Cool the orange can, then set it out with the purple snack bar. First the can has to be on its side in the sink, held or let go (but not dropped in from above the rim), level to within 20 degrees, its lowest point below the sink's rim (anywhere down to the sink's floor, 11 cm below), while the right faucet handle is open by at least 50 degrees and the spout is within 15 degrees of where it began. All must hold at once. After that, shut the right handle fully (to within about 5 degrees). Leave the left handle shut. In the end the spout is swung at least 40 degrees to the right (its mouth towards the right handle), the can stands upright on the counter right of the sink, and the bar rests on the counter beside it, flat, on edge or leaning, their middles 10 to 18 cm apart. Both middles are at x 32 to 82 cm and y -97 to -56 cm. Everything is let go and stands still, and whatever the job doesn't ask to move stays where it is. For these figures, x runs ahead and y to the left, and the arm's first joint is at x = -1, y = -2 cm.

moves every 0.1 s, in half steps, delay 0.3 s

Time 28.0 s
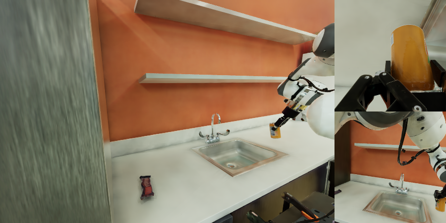C508 R684571477469585543417498444057e648468355

R523544544516506503490
R514532537513504503490
R512520530512504502490
R510514526513502500490
R510512523511502499490
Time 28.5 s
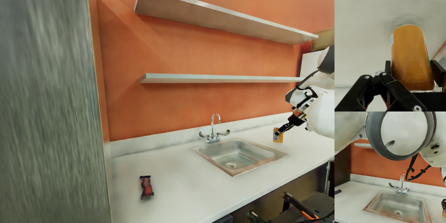C508 R693582482467579551414497449057e656481358

R508514522511504499490
R509510520511504499490
R508504519508504499490
R507502516508502499490
R507502516508502499490
